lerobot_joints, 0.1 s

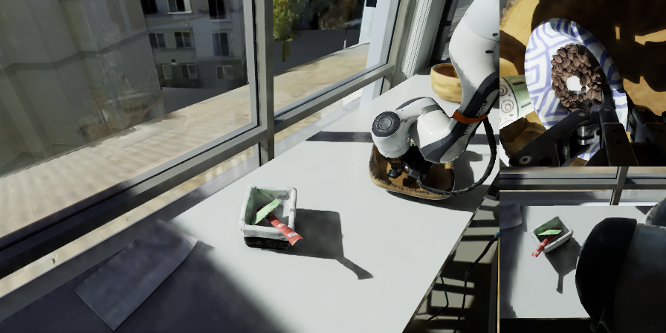R joints -30 30 -7 -126 -85 144 53, 389 -409 42, -15 -66 -73, 14 72 -68, 12. Camera 320 559 641, 50 -66 -56, -82 -57 -5
{"j1.pos": -29.8, "j2.pos": 29.7, "j3.pos": -7.0, "j4.pos": -126.4, "j5.pos": -84.6, "j6.pos": 144.5, "j7.pos": 53.0, "grip.pos": 14}

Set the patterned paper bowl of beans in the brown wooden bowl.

{"j1.pos": -29.6, "j2.pos": 30.2, "j3.pos": -7.2, "j4.pos": -126.0, "j5.pos": -85.3, "j6.pos": 144.8, "j7.pos": 53.7, "grip.pos": 14}
